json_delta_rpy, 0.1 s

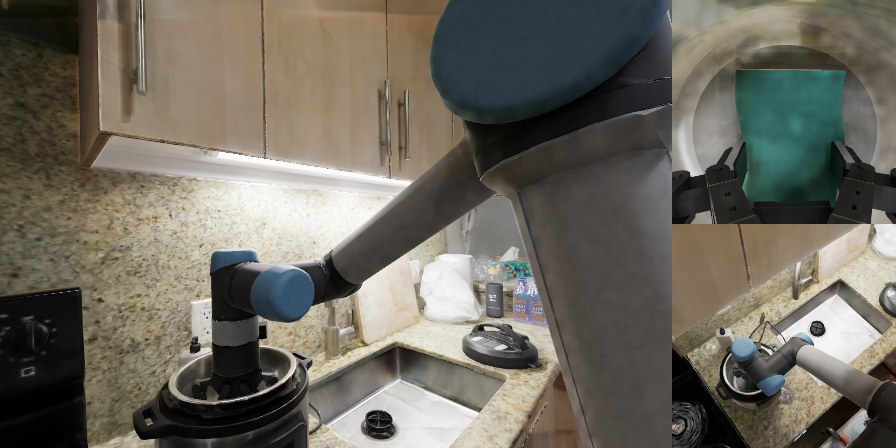R 520 167 260, 0 0 -100, -59 -81 0, 57. Camera 40 396 599, 72 -70 0, -70 -72 -2

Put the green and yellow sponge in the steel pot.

{"arm": {"grip": 0.92}}
